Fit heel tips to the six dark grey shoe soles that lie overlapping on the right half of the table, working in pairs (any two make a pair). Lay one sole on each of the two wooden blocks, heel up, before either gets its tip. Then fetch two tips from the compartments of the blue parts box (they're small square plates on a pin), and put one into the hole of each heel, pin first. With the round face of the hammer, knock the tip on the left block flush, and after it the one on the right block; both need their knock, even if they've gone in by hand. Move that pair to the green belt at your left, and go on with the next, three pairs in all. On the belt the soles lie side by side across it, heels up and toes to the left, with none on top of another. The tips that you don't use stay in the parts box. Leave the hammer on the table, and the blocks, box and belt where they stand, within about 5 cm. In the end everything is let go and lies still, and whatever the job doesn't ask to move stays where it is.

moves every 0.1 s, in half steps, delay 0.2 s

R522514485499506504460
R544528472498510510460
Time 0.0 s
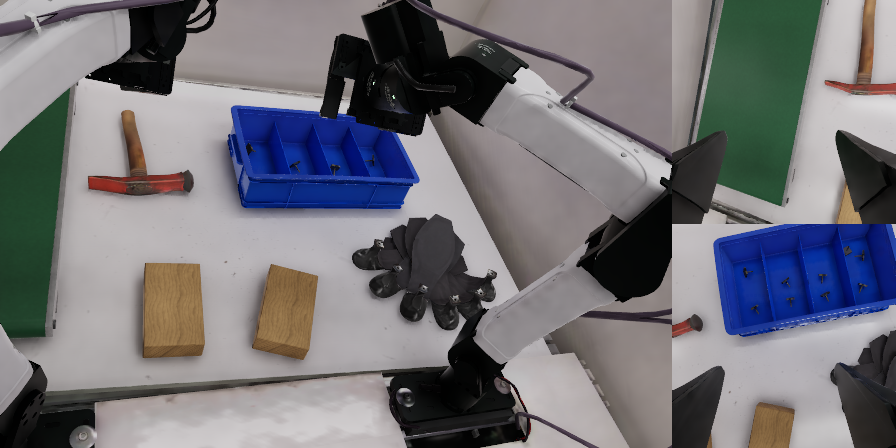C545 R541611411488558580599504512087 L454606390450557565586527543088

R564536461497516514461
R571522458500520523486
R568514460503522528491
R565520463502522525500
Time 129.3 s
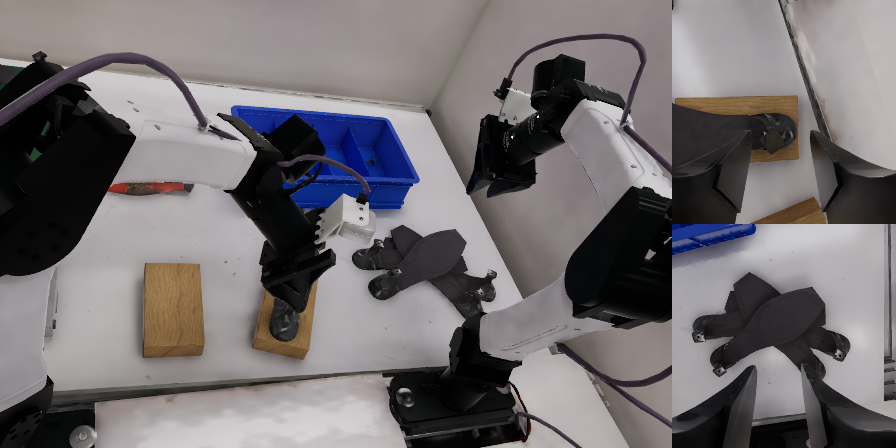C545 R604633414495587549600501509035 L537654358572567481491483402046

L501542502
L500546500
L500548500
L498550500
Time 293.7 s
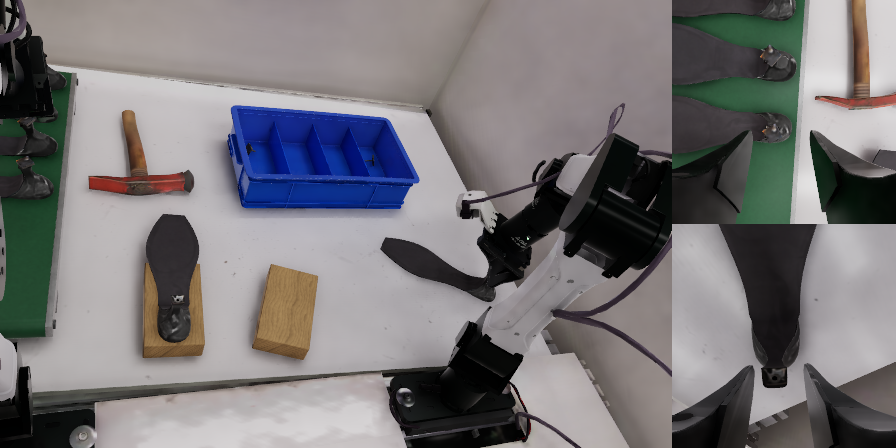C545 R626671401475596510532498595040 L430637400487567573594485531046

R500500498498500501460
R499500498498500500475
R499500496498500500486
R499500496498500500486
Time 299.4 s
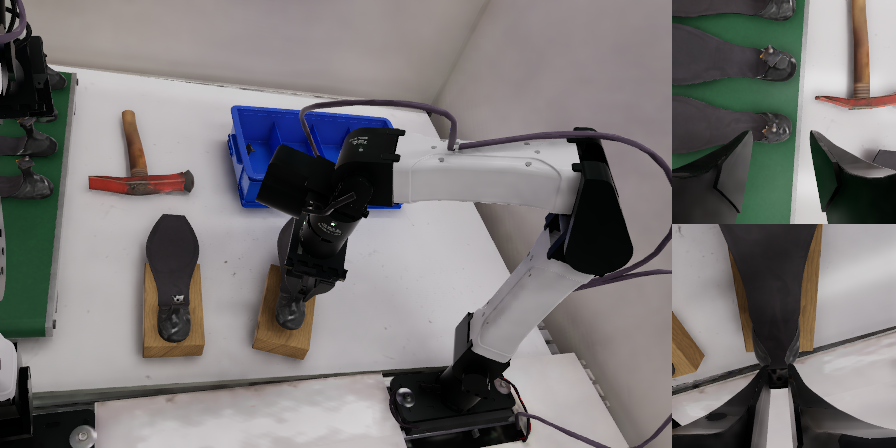C545 R535656362503596526600499492014 L430637400487567573594485531046

hold
hold
hold
hold
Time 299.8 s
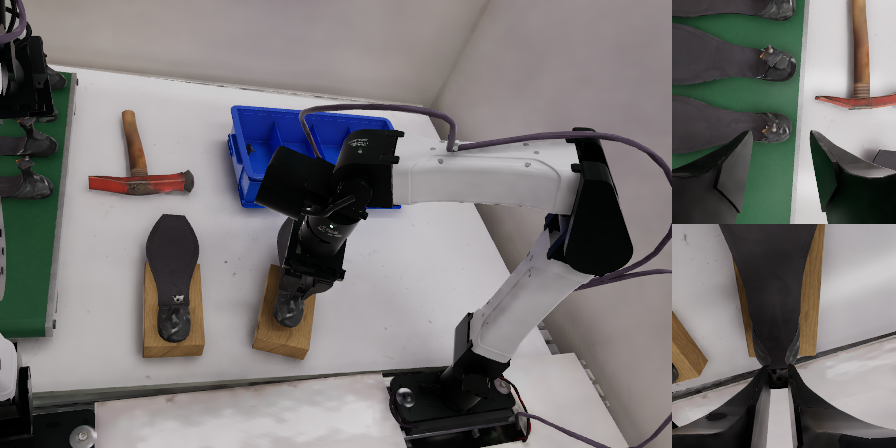C545 R535656362503596528600499491014 L430637400487567573594485531046

R502510499
R502518500498502500490
R500522500
R498520501
R493514502
R495514503
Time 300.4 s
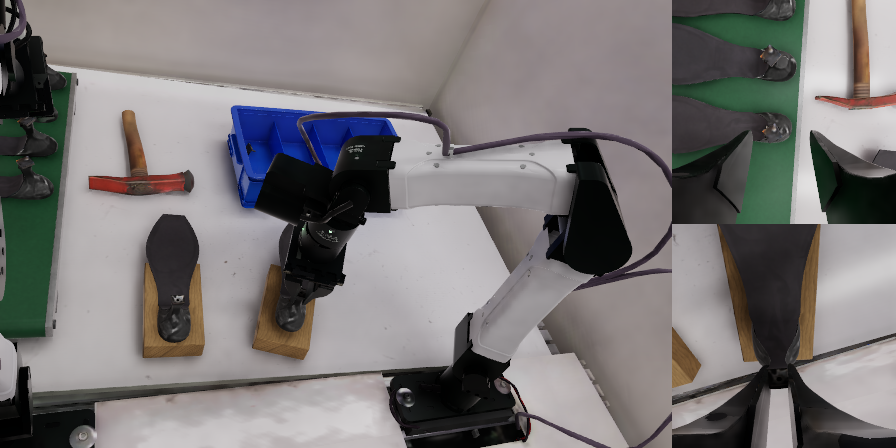C545 R536660362505596528600498491014 L430637400487567573594485531046

R493514502
R495518503
R496514501
R495508503
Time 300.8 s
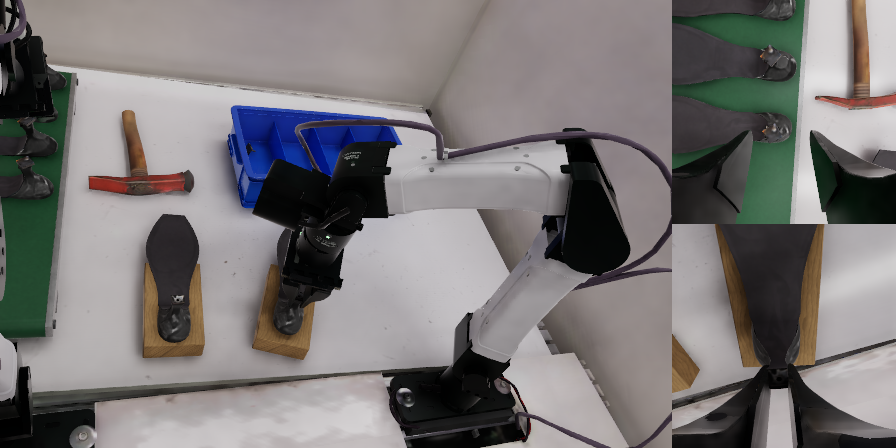C545 R536662362504596528600498491014 L430637400487567573594485531046

R495502503
R495500503
hold
R500500502498502501527
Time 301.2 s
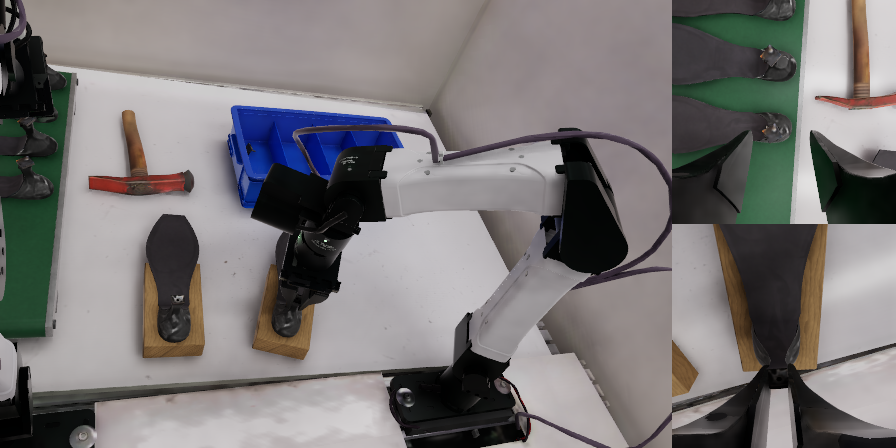C545 R535663362504596528600499491014 L430637400487567573594485531046

R500500502498502501527
R500500500498502501524
hold
hold
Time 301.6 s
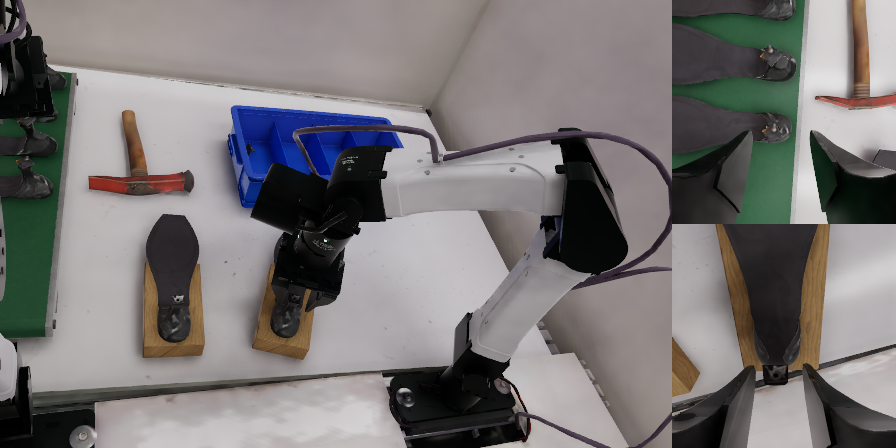C545 R535663363504596528600499491040 L430637400487567573594485531046

hold
hold
R500454498
R500406498
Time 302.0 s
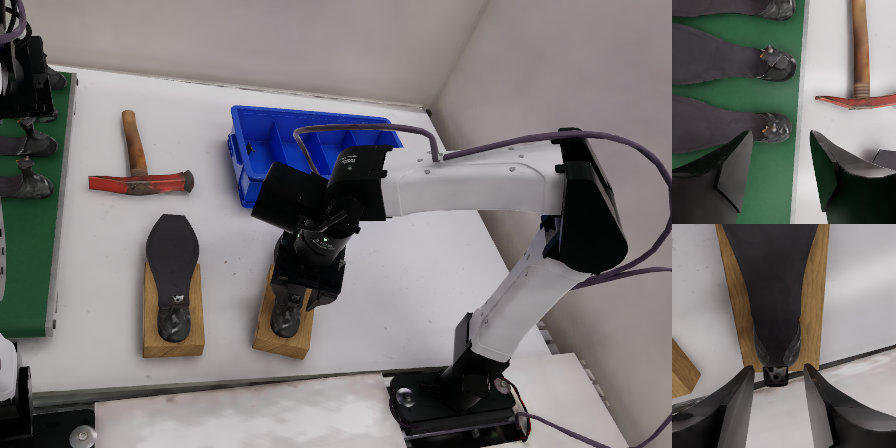C545 R535663363504596528600499490040 L430637400487567573594485531046

R493380527504492501485
R488372557508486502485
R498412580511478499489
R506450588514472493500
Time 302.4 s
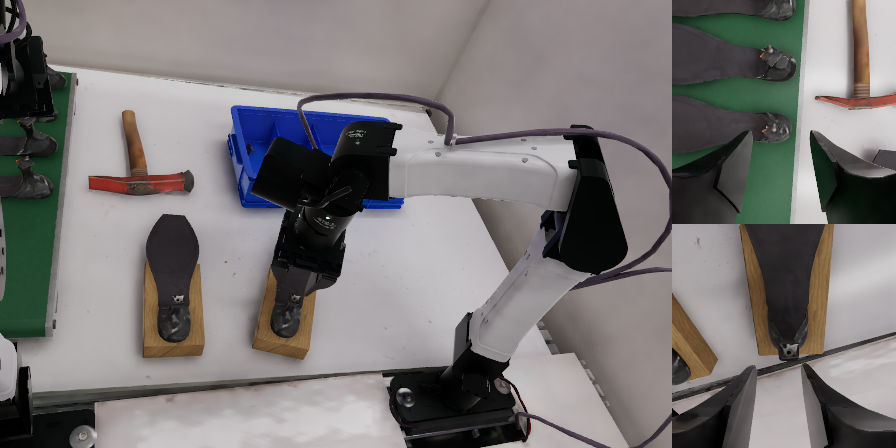C545 R531650366500596528599503490026 L430637400487567573594485531046

R504480590515466489500
R497490567515470491500
R483486576517470496500
R474480584520470503500
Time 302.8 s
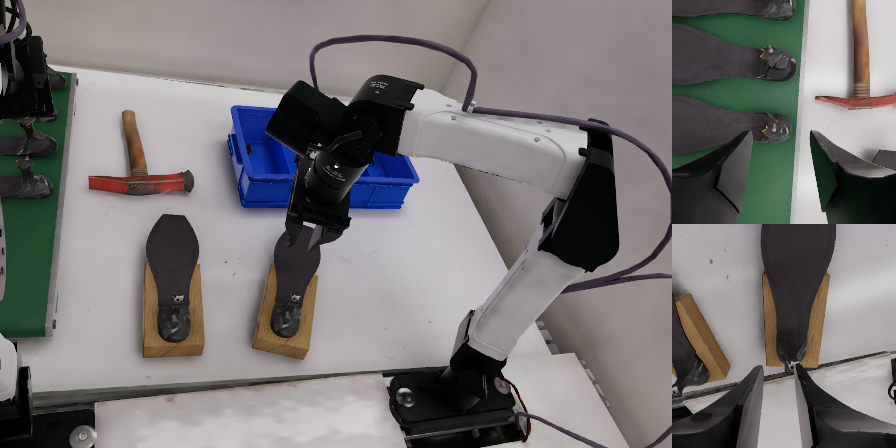C545 R533646379500595531600500500025 L430637400487567573594485531046

R467478603521468505500
R471480588519474505500
R467480587519472505500
R465480588521470507500
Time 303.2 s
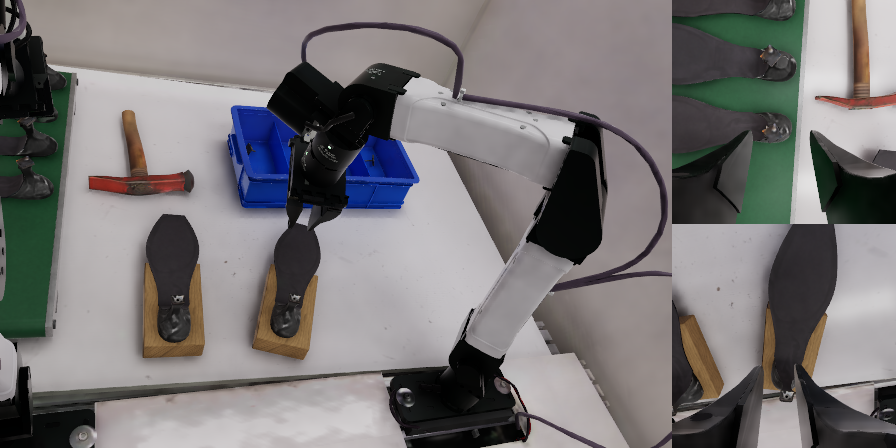C545 R531646389497594534600500508025 L430637400487567573594485531046

R460476601522468510500
R466478586518474509500
R462476585518472511500
R458476584518470511500
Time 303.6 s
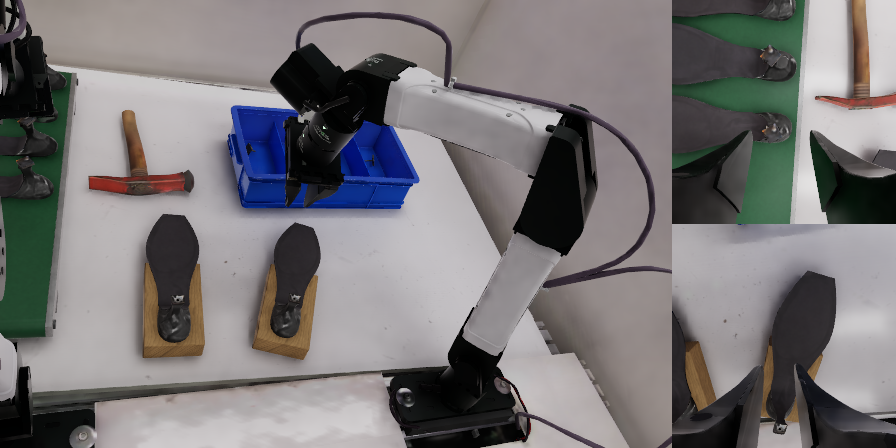C545 R530646402492591540598500519025 L430637400487567573594485531046

R453474595517468513500
R458476582515474512500
R458476584517472513500
R458474584517470513500
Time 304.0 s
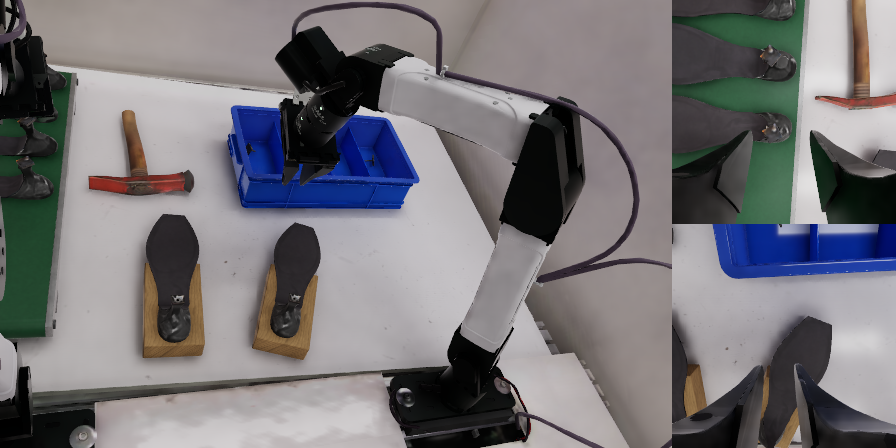C545 R527646414487590542596501528025 L430637400487567573594485531046

R452472599519468515500
R456472584517472515500
R460480585519470515500
R456484584521466516500
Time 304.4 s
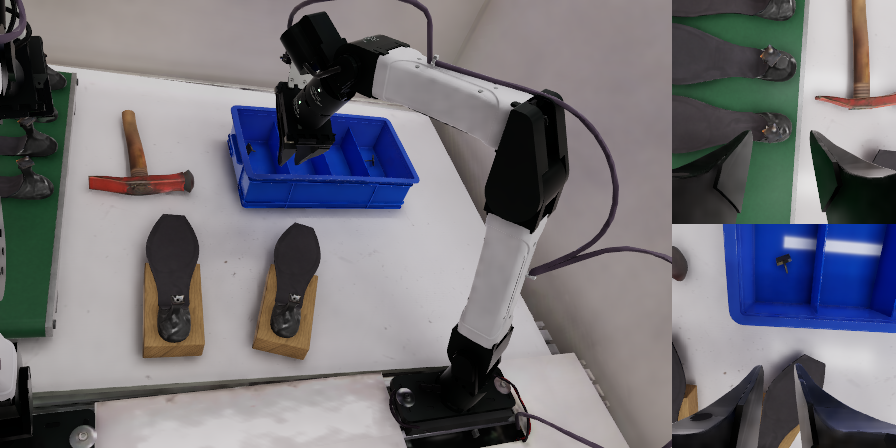C545 R524646424480588544593503536025 L430637400487567573594485531046

R451484595522462518500
R453510585514470512500
R459532570505478505500
R463548548498484500500
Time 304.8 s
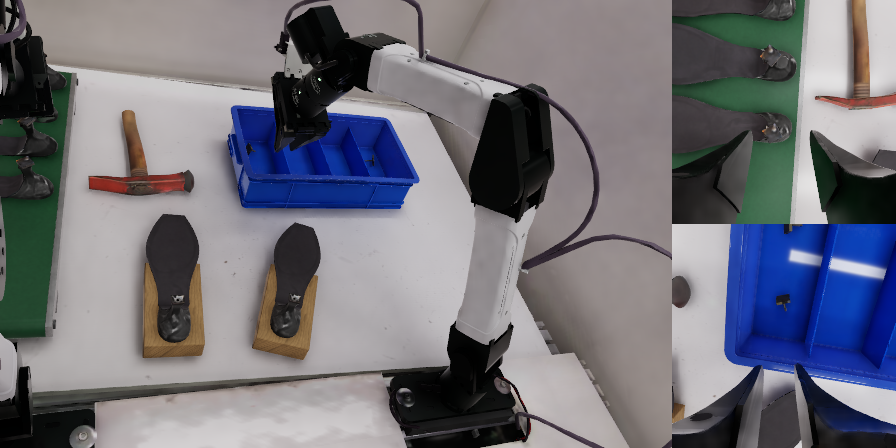C545 R522650436472586543588505547025 L430637400487567573594485531046

R469534533498488500500
R474526520498490500500
R478514515500490500500
R481512512502492500500
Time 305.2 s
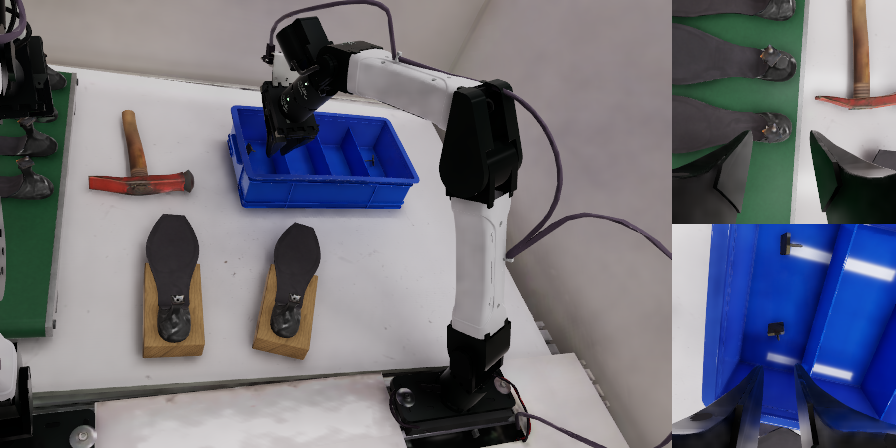C545 R520660439475589538587504550025 L430637400487567573594485531046

R483516510500492500500
R483516508500494500500
R483512508500494500500
R483506510501494502500
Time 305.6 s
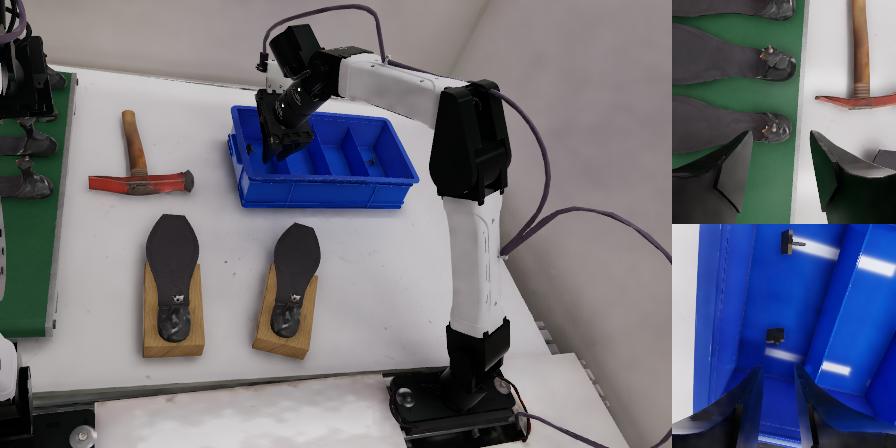C545 R520665439476590535586503550025 L430637400487567573594485531046

R481500510501494502500
R481498512503494503500
R481500512503494503500
R483498510503494503500
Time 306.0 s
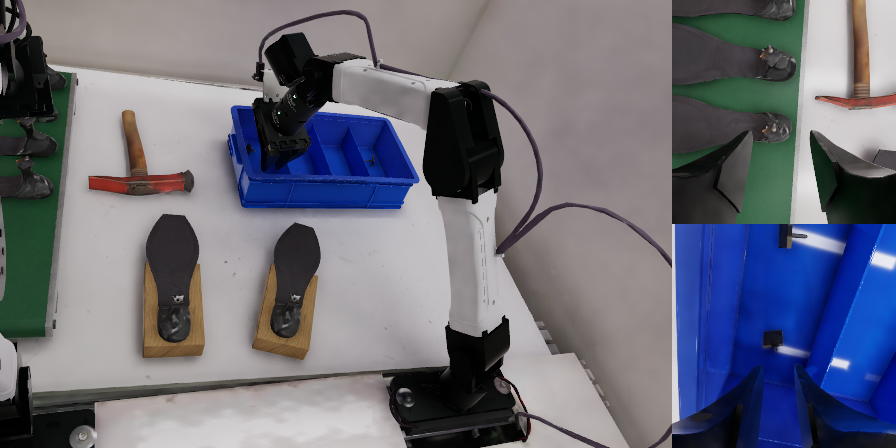C545 R520668439478592533586503550025 L430637400487567573594485531046

R483492510503494503500
R482488512505494505500
R482484512505494505500
R482484512505494505500
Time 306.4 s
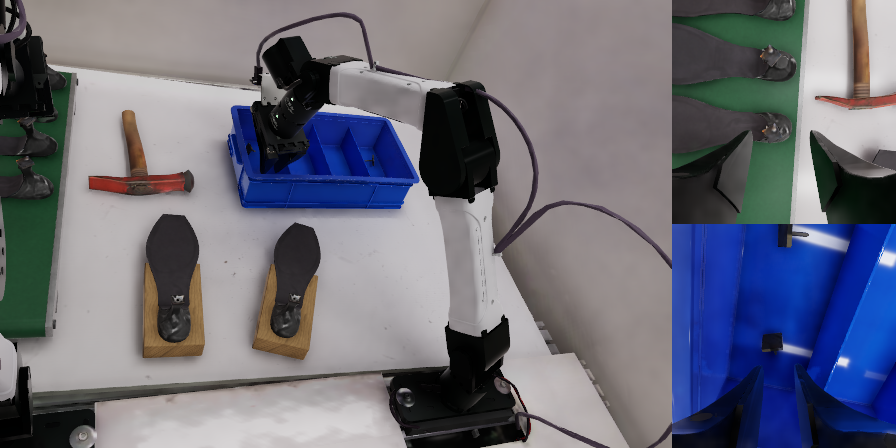C545 R520670439479592532587502550025 L430637400487567573594485531046

R482484512505494505500
R485486509505494505500
R488492505503496503500
R493496502
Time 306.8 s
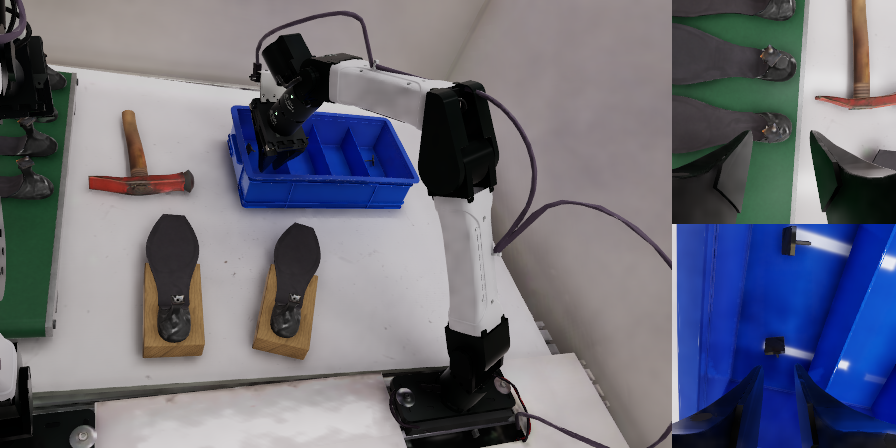C545 R519668440477591533586503551025 L430637400487567573594485531046

R495496503
R497498503
hold
hold
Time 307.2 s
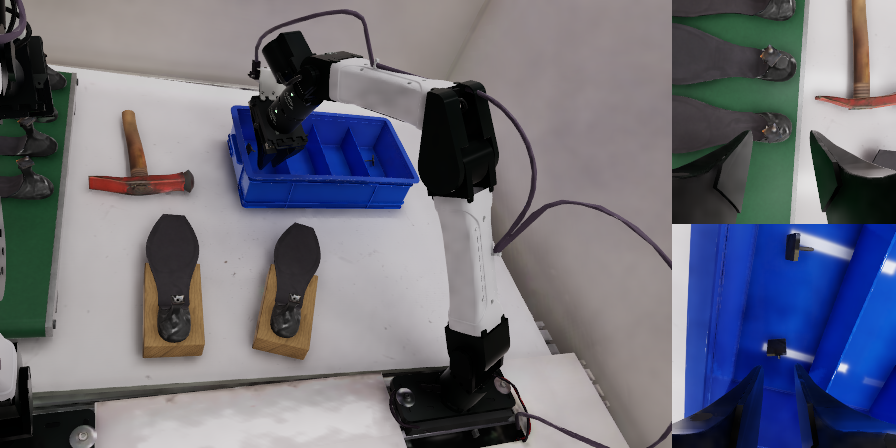C545 R518668441476591533585503552025 L430637400487567573594485531046

hold
R496514499499500498500
R497524497497500497500
R497532495495500495500
R498530493495500495500
R498524493
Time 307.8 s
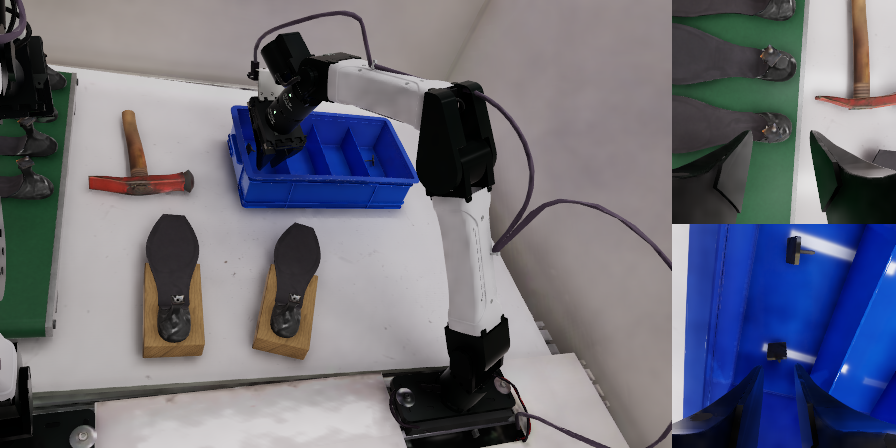C545 R518670441477592533585503552025 L430637400487567573594485531046

R497516495497500497500
R497512495
R497516495
R498520491495500497500
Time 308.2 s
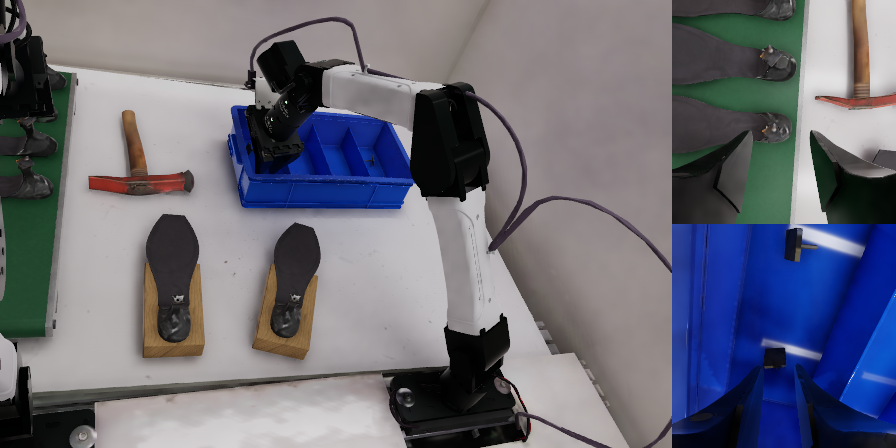C545 R518674441478592531585503552025 L430637400487567573594485531046

R498520491
R498516491
R498510491
R498502493
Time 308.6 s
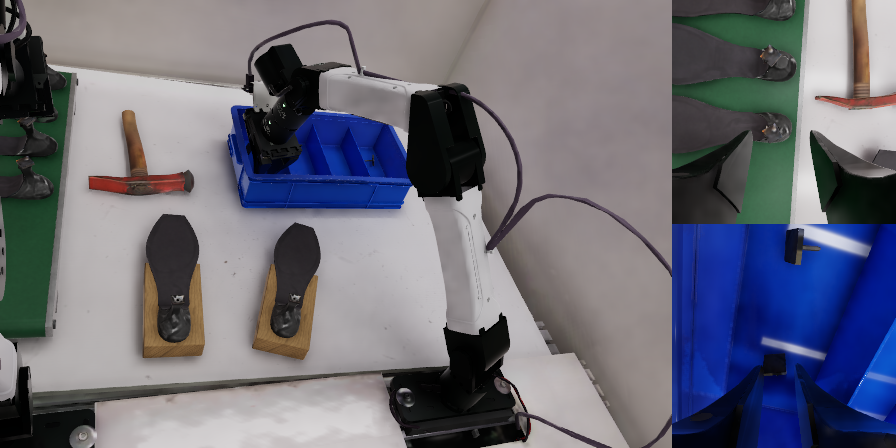C545 R518676440479593530585503552025 L430637400487567573594485531046

R498502493
R498502493
R498502491
R498502491
R500502494
R500502494
R501502494
R501502496
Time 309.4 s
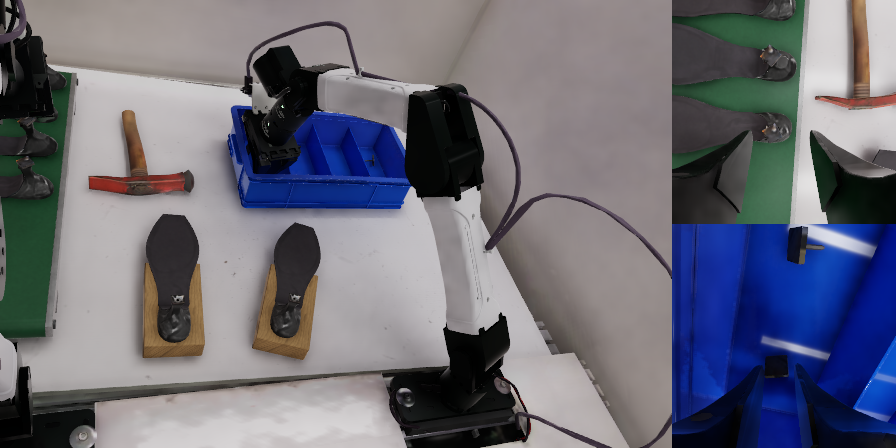C545 R518676440479593530585503553025 L430637400487567573594485531046

R501500496
hold
R502500499500502498475
R502500499500502498475
R500500500500502500485
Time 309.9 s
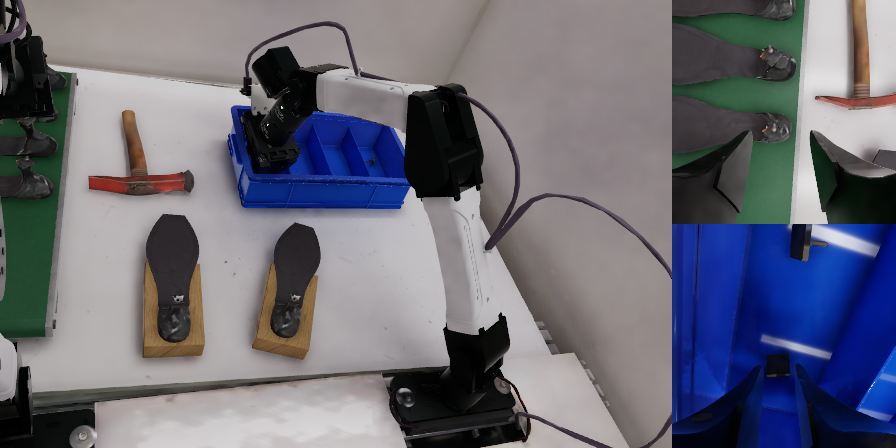C545 R518677440479593529585502553015 L430637400487567573594485531046

R502500500500502500486
R501500502500502500486
R502464507507500504490
R501426511514500510490
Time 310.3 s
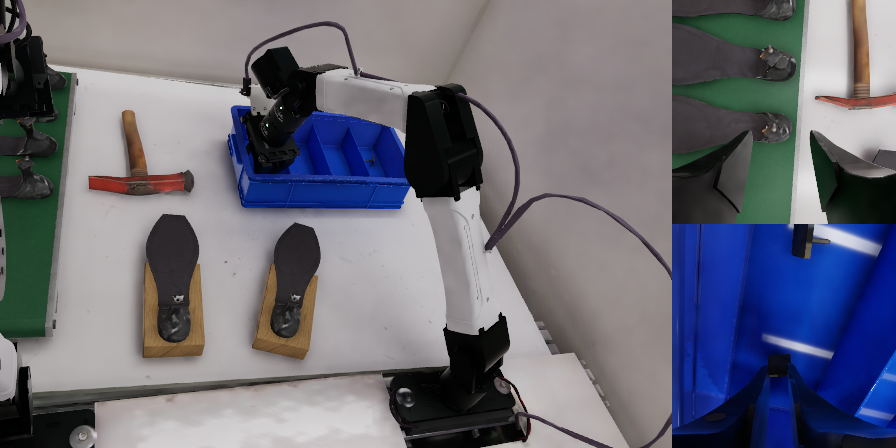C545 R518677439479593529585503552015 L430637400487567573594485531046

R500390515519500515490
R499356518526500521490
R500332523529500524490
R502328523531500524490
R506374516522500518490
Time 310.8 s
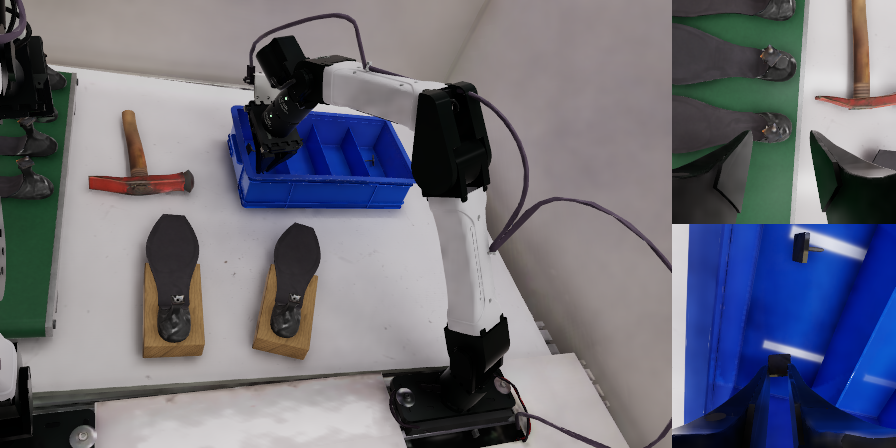C545 R517665441474590535585504553015 L430637400487567573594485531046

R505418512515500512490
R508452508509500506490
R509466506507500504490
R509466506507500504490
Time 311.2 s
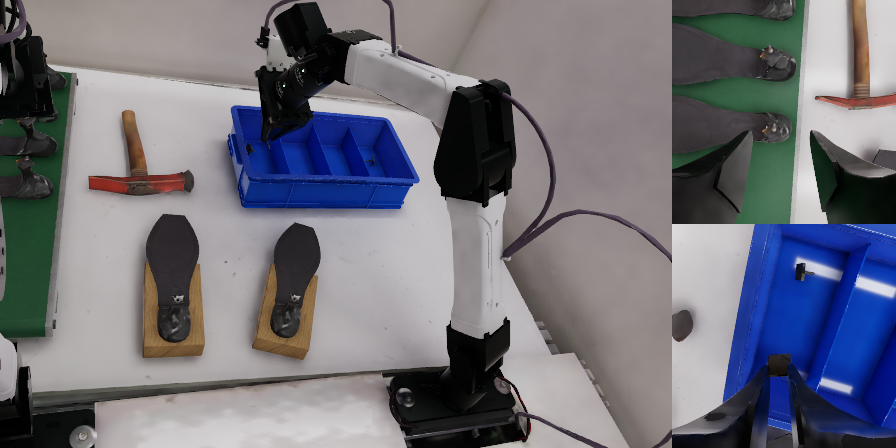C545 R516654442469586541585506553015 L430637400487567573594485531046

R508464508507500506490
R508466508507500506490
R506468508507500506490
R503478505505498503490
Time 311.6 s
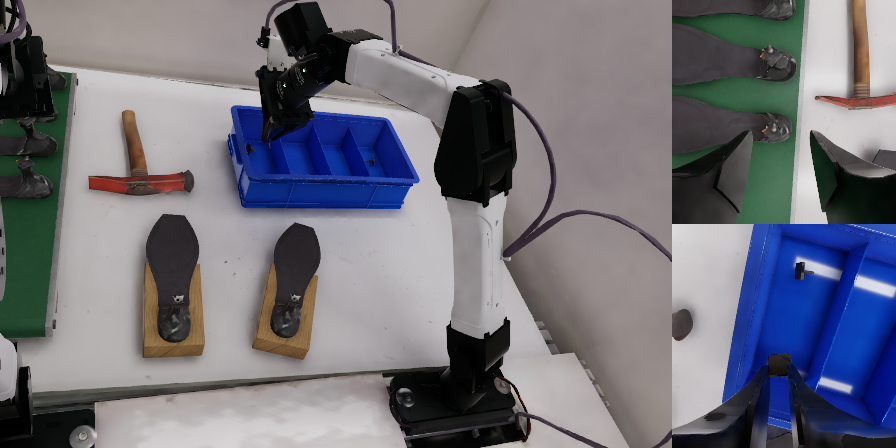C545 R516652442468585542585506552015 L430637400487567573594485531046

R498492500
R496506499
R496512499
R496512499
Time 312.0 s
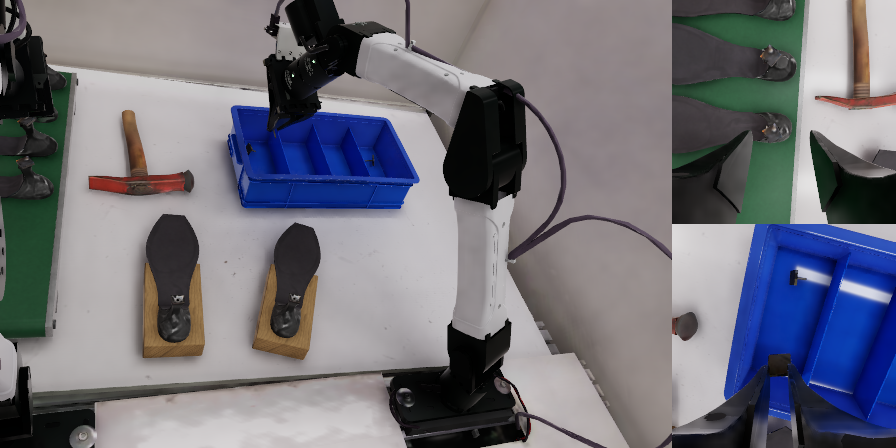C545 R517648443467583544585506553015 L430637400487567573594485531046

R496512499
R496512499
R498512500
R500512500
R500512500
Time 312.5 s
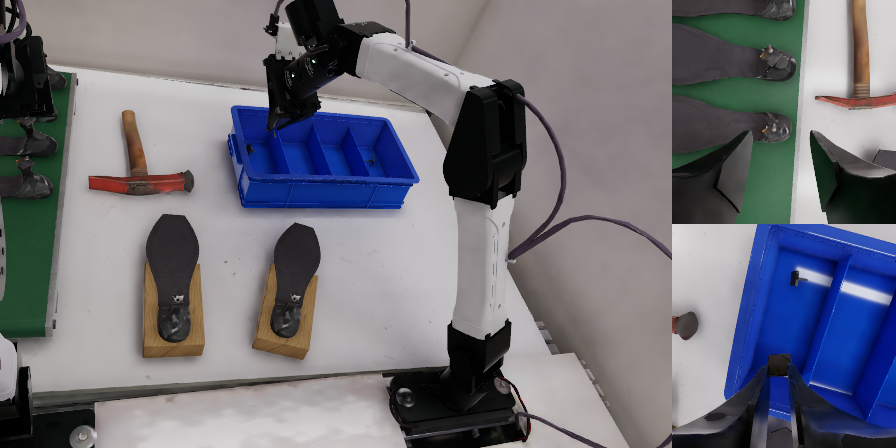C545 R517648443466583544584506553015 L430637400487567573594485531046

R500510500
R500508500
R500508500
R493506471503502503490
R486502443511502507490
R480494416515502512490
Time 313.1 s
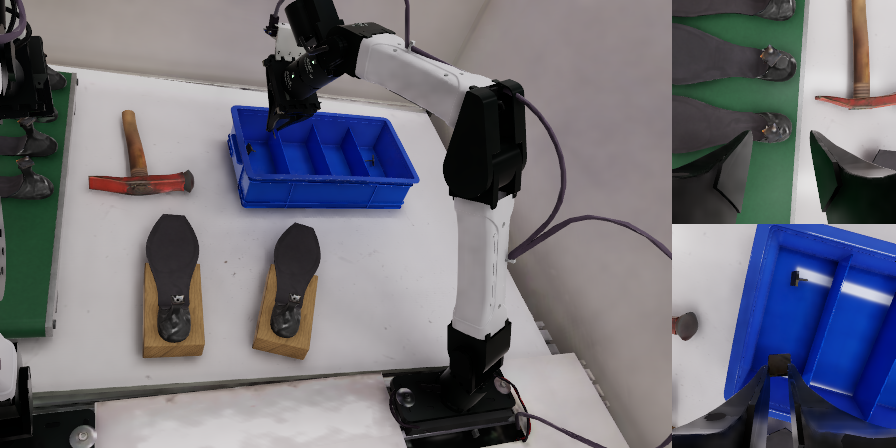C545 R517649443466583544584506553015 L430637400487567573594485531046

R467454413526502519490
R455420426536504530490
R456418437538508530490
R464434437534512529490
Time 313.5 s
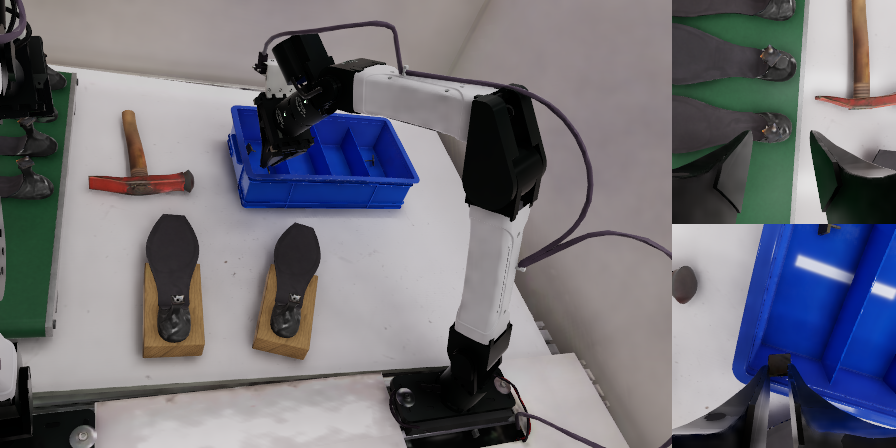C545 R515654424463581546582505557015 L430637400487567573594485531046

R467448434530512526490
R470456432529514524490
R470452432528514526490
R470448432528514528490
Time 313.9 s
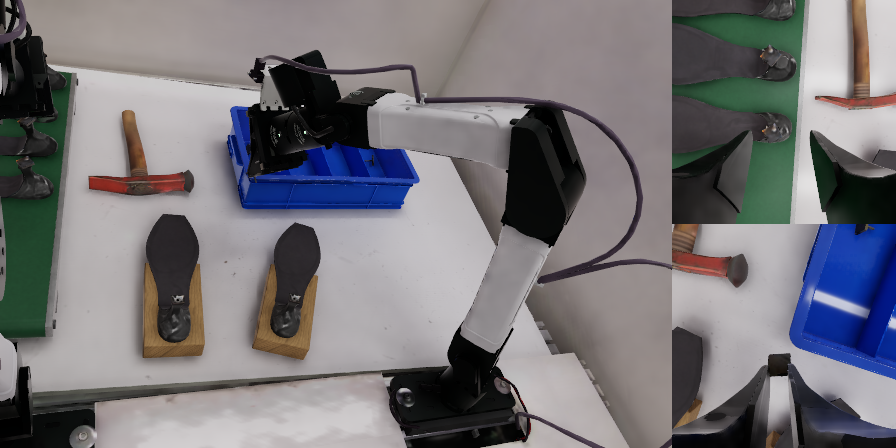C545 R511652412457573553581505559015 L430637400487567573594485531046

R474446433528514528490
R476448434528516528490
R476448434528516528490
R476452432528516528490
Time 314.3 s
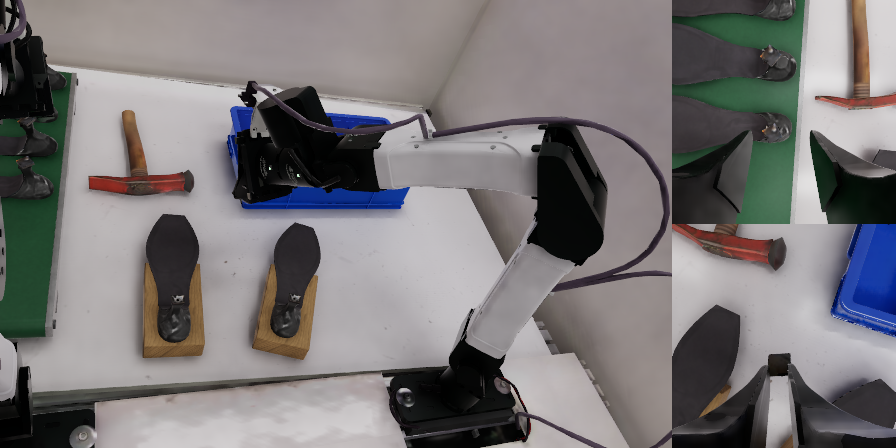C545 R507650398451564560580505560015 L430637400487567573594485531046

R478452432526518527490
R480452433526518529490
R481450435526518529490
R486452434526518529490
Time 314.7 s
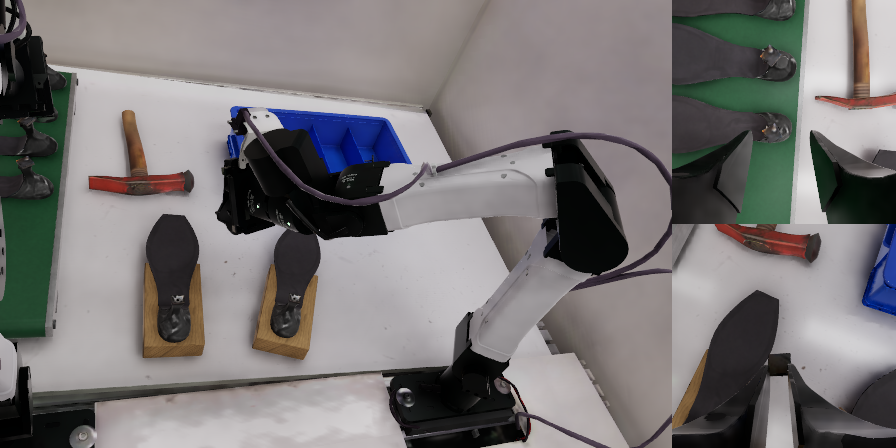C545 R502648384446553565579505561015 L430637400487567573594485531046

R486452434525520531490
R486454432523520531490
R486460432523520531490
R488470435524520527490
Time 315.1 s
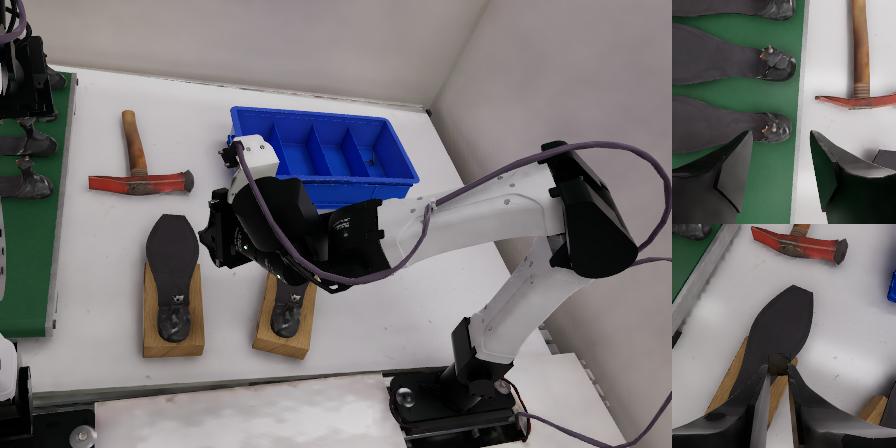C545 R498644370441540570578506562015 L430637400487567573594485531046

R492484444523520522490
R497490464518518517490
R503502482513518514490
R506510493510516511490
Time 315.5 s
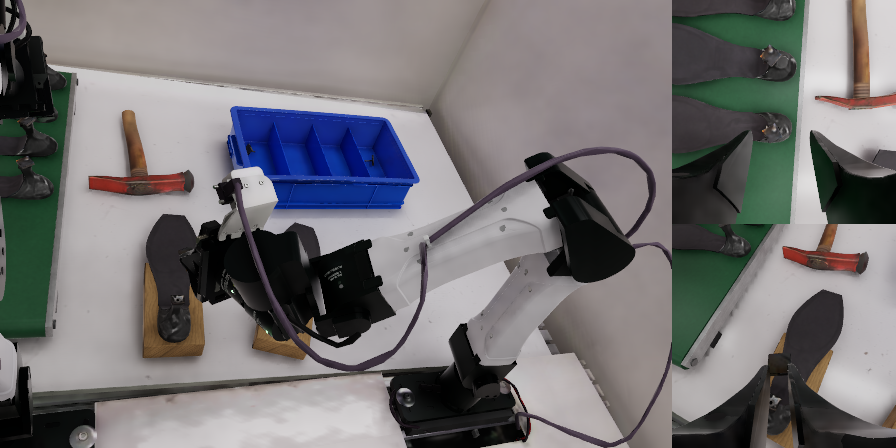C545 R495642357438527574578509562015 L430637400487567573594485531046

R506520493509514506490
R507526489508512502490
R506520491506510501490
R506514493505510503490
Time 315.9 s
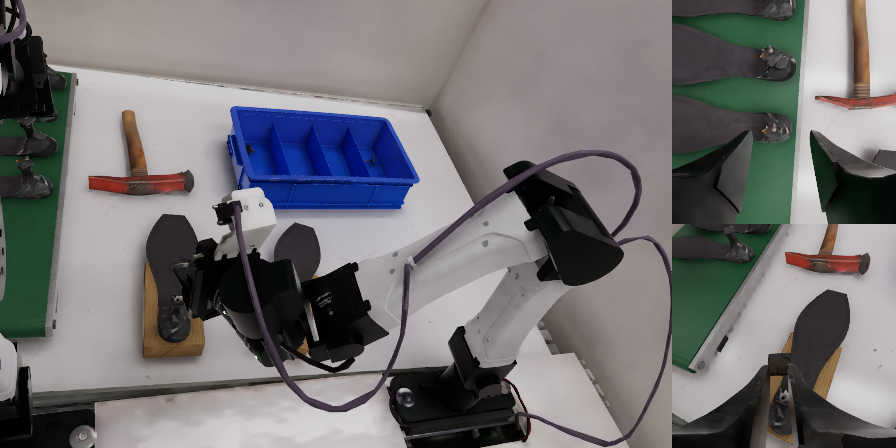C545 R494644355440522577580511559015 L430637400487567573594485531046

R508514494505508503490
R508518494506508501490
R508520492504508501490
R507514496504508501490
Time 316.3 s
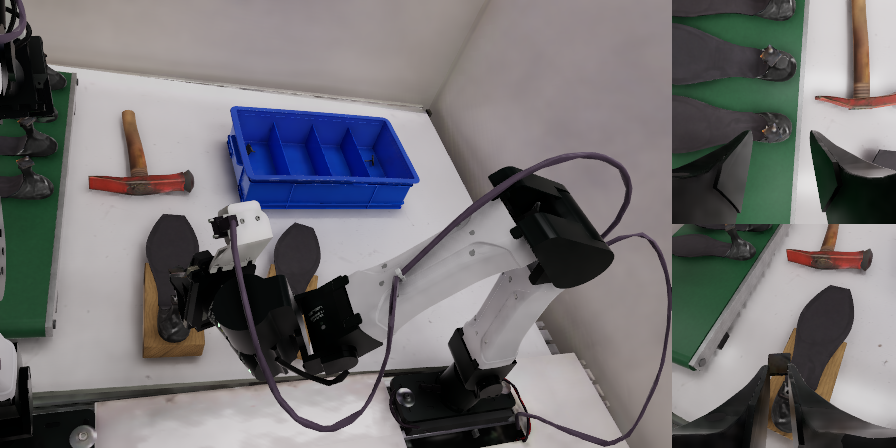C545 R494647354440521577580511559015 L430637400487567573594485531046

R507508498504508501490
R508504502504508501490
R510504502504508499490
R510506502504506499490
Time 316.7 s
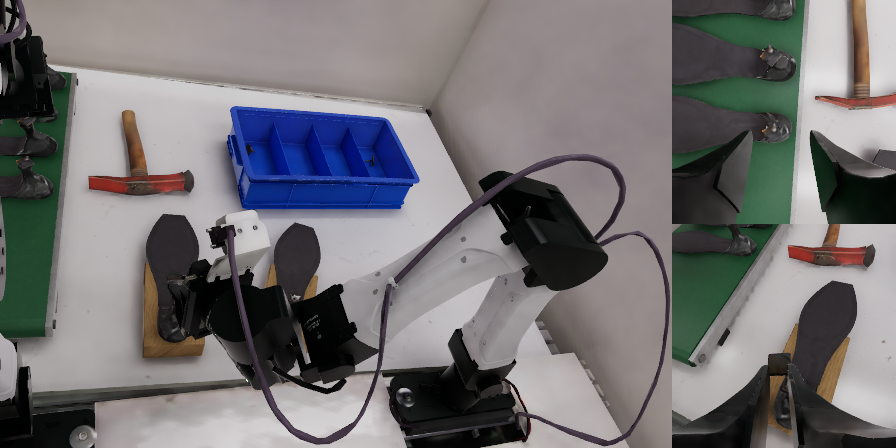C545 R493648353440520578580512559015 L430637400487567573594485531046

R510506501504506499490
R508506500502506499490
R506504501
hold
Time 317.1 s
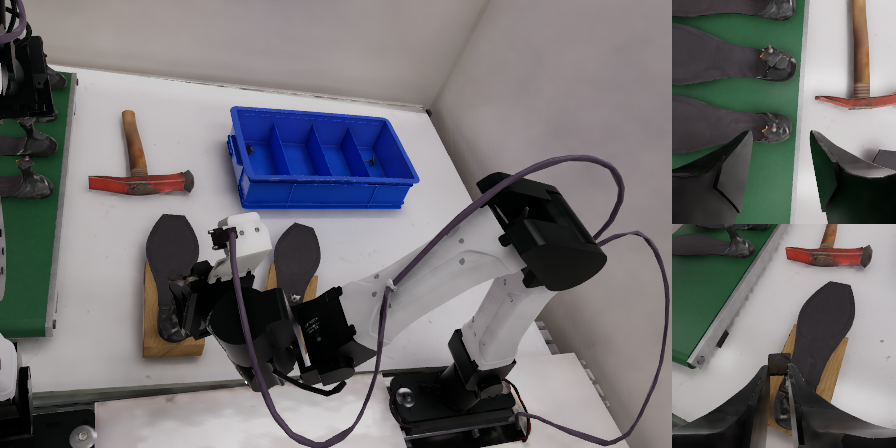C545 R494648353442519579581511557015 L430637400487567573594485531046

hold
hold
hold
hold
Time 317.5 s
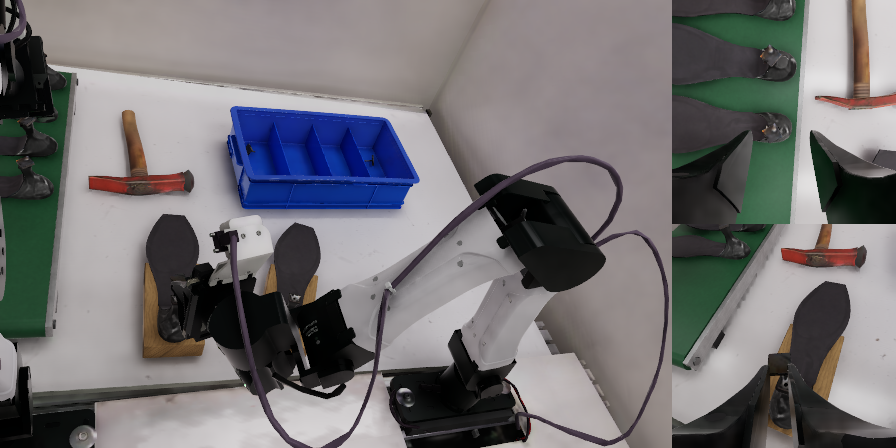C545 R495648353443518580582511556015 L430637400487567573594485531046

hold
R496496499
R496496499
R496496499
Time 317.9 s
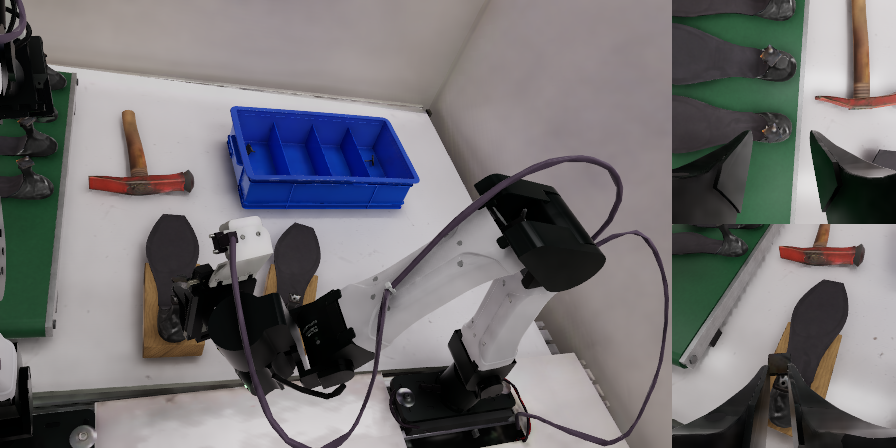C545 R495649353443519580582510556015 L430637400487567573594485531046

R496496499
R496500499
R496506499
R498512500
R498516500
R498510500
R498506500
